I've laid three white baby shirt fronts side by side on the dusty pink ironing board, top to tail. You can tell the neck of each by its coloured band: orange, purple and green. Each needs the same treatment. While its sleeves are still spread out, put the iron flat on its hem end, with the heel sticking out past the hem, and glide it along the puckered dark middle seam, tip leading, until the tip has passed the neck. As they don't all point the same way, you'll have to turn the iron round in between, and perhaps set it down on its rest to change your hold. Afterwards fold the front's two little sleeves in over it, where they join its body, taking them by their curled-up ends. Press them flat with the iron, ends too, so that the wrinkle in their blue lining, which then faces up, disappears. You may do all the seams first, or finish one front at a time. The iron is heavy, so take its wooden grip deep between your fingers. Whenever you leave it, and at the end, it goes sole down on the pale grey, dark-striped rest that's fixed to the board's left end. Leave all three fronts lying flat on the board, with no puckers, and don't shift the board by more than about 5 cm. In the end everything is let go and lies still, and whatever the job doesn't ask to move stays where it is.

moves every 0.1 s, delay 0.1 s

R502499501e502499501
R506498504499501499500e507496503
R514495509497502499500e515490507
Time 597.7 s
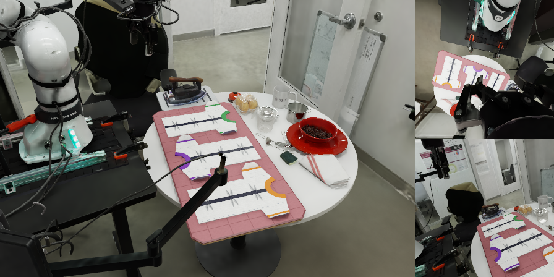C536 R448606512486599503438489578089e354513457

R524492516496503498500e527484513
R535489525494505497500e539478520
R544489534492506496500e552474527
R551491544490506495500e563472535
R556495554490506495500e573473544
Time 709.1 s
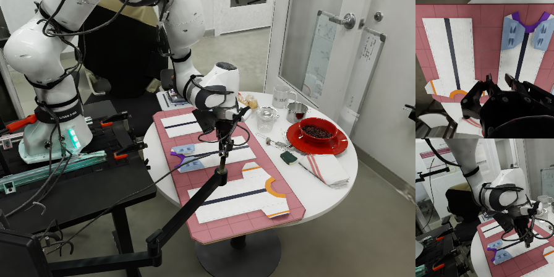C536 R519700502501600499470502595045e458543479

R549506504
R549511505
R547515505
R542517505
R530523506
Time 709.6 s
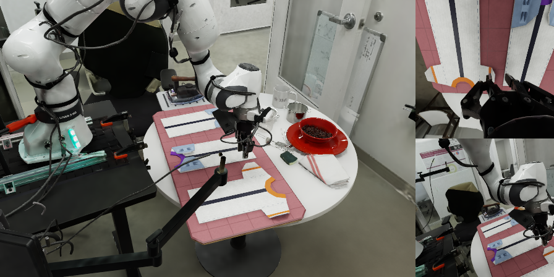C536 R537701501501600498470502595045e462551477

R520527506
R512527506
R507524506
R504520506
R503516506
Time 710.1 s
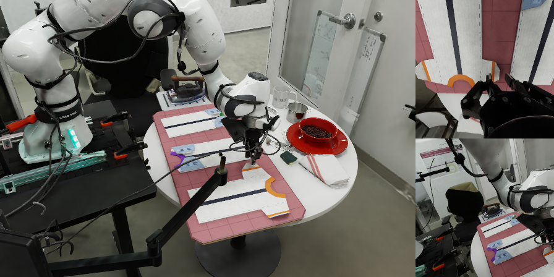C536 R541710501500600499470501595045e466560477

R503511505
R502510505
R502510505
R502508505
R502508505
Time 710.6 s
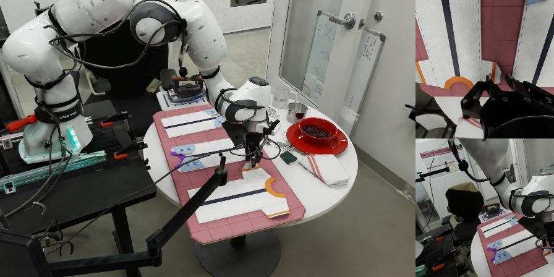C536 R541713501500600499470500595045e467563477

R502508505
R501507505
R501505505
R501504505
R502502505
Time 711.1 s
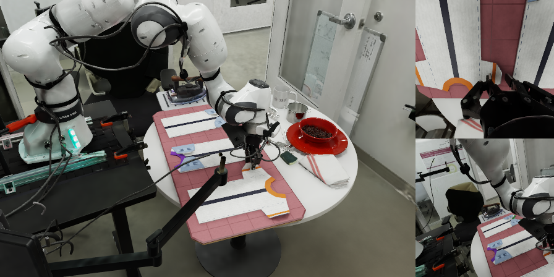C536 R541714501499600500470500595045e467565477

R502502505
R501502505
R501502504
R500501502
R501501500
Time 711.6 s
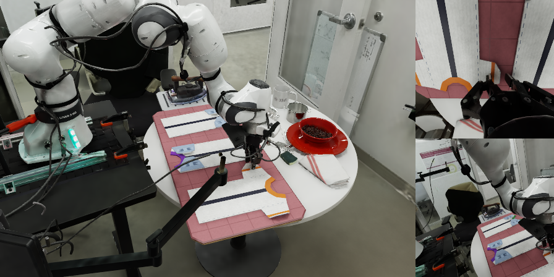C536 R542715503499600500470499595045e467565477

hold
hold
hold
hold
hold
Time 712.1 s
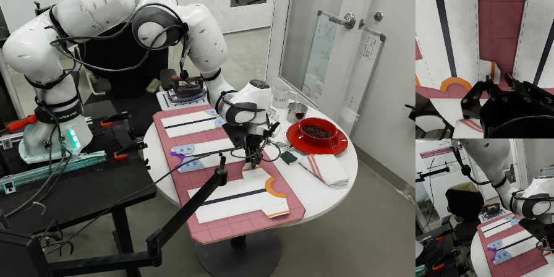C536 R542715502499600500470500595045e467565477

hold
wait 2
R500500498500501500478
R501500496499501500478
R501499496499501500460
R501499497500501500469
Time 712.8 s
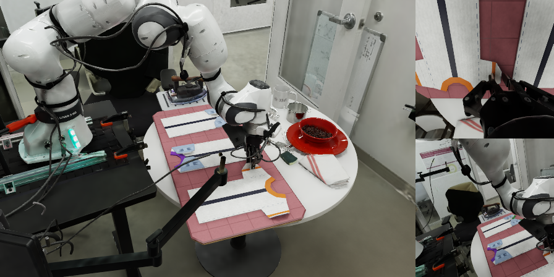C536 R542715502500600500470500595021e467566477

R501499499500501500479
R501499499500501500489
hold
hold
hold
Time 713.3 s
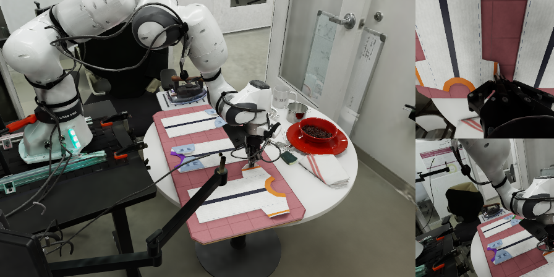C536 R543715501500600500471500596004e467565477

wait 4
R500495500
R500490499
R500482496
R500474493
R500469487
R498467482
R495470476
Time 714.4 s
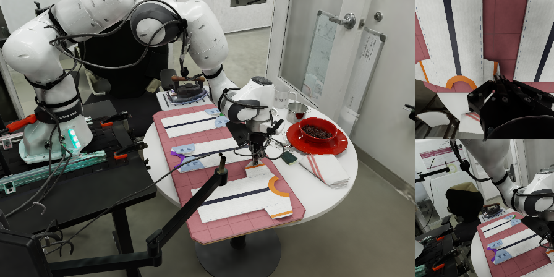C536 R547709499503600499472501596004e467563476

R494474473500498503496
R494483471501498503496
R494490471501498503496
R494499473501498503496
R494505477501498504496
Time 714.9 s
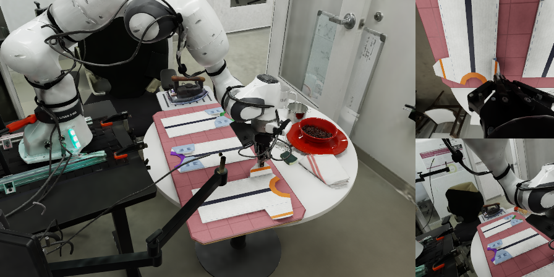C536 R549705487503600499473502596004e465560472

R494506484501498504496
R495509489502498503496
R497511493502498503496
R498509496502498503496
R498507499501498502540
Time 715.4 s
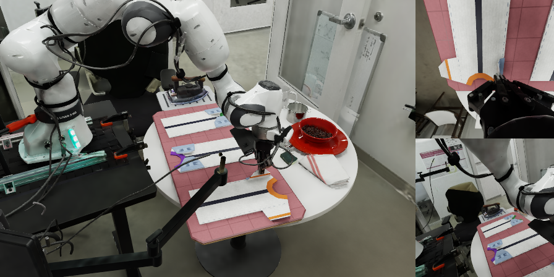C536 R549707482502600499472502596004e465561469

R498504501501498502540
R497502501501498502538
R498501501501498502529
R498500501501498502519
R498500501501499502510
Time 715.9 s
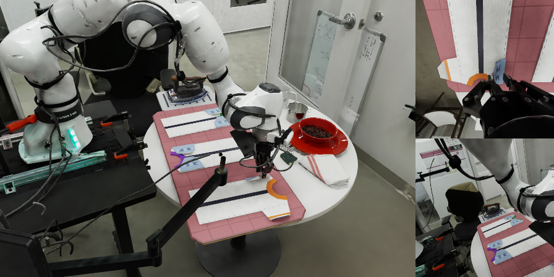C536 R549708482501600499472501596044e466562468

R498500501
hold
hold
hold
hold
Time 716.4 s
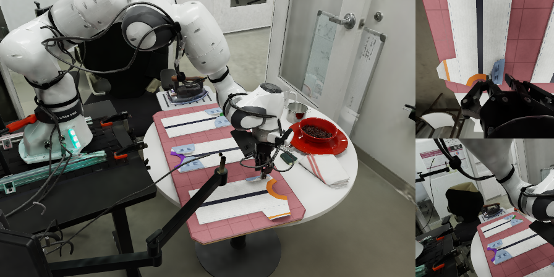C536 R548708482500600500471500596044e466562467

hold
hold
R500491500
R500482500
R500482500
